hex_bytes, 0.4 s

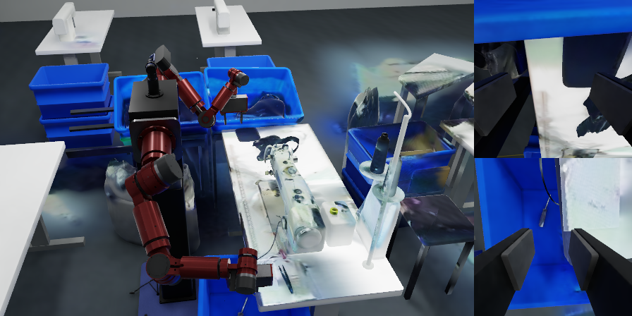R 45 1183 936, 5 95 32, 100 -6 2, 36. L -21 1124 2001, 0 100 -2, 99 1 15, 78. Camera 1228, 0 56 83, 100 0 0

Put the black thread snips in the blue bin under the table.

833BC58EB89D6876908FE80080080080080080000E
